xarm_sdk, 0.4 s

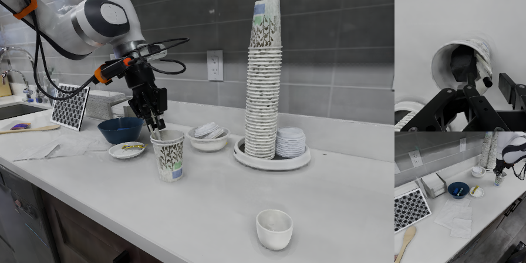R 590 -78 142, 1 -30 -95, 0 95 -30, 36. Camera 138 -575 349, 74 59 -33, 60 -79 -5
arm.set_servo_cartesian([589.6, -77.8, 142.3, -162.6, 0.3, -179.7])
arm.set_gripper_position(352)

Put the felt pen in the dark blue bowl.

arm.set_servo_cartesian([590.4, -77.7, 142.9, -162.5, 0.2, -179.7])
arm.set_gripper_position(312)
